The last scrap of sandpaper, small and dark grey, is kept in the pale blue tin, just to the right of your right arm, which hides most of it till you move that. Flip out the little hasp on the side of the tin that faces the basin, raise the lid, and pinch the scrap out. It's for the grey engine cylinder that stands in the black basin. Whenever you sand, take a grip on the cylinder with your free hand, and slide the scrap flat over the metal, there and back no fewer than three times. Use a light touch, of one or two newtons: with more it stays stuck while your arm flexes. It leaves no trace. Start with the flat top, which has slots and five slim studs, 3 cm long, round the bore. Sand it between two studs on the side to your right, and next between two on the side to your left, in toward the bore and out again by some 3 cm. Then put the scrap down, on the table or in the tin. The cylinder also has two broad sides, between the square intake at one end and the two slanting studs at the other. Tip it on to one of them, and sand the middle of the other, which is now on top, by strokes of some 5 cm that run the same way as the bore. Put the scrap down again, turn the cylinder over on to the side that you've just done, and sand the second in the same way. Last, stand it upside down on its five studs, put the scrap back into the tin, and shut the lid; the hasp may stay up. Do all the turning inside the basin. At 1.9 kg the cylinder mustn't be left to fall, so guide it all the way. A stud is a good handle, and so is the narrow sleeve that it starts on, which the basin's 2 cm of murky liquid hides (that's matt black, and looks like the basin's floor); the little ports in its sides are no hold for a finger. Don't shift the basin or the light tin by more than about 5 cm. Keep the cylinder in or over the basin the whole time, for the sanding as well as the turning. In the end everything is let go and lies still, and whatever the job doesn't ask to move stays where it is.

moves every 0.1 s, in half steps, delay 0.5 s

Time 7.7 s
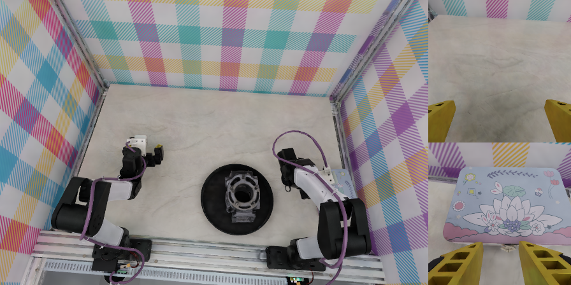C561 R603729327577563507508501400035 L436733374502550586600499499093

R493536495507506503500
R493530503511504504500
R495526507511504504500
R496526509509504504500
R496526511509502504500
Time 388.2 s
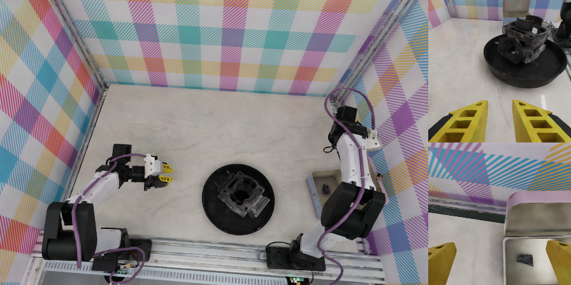C561 R629709349564577506509500400092 L469717334591540512512502401024

R531524502501498506500
R518528511501496506500
R511530514501494506500
R509534513499494506500
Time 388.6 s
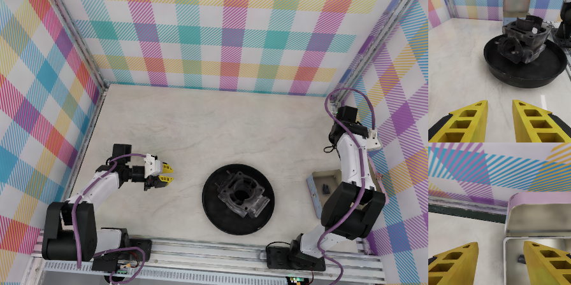C561 R630709349563577506509501400040 L469717334591540512512502401024

R509534513497496505500
R509534513497496505500
R507534513497496505500
R508538509495496507500
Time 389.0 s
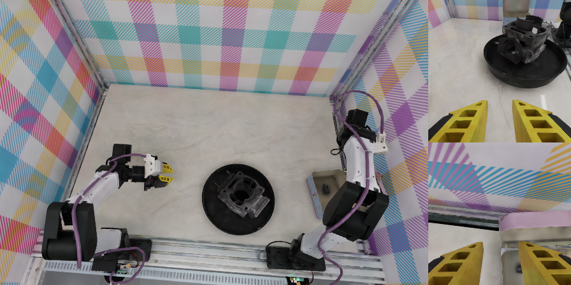C561 R636711347563578505506502400035 L469717334591540512512502401024

R507542507493496507500
R505540507493496507500
R502538510493496507500
R500534512495496507500
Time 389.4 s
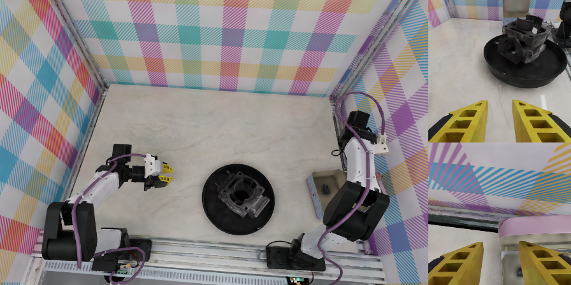C561 R637712347563577506506503400035 L469717334591540512512502401024

R500532512495496507500
R500530512495496507500
R500530512495496507500
R500524510497496505500
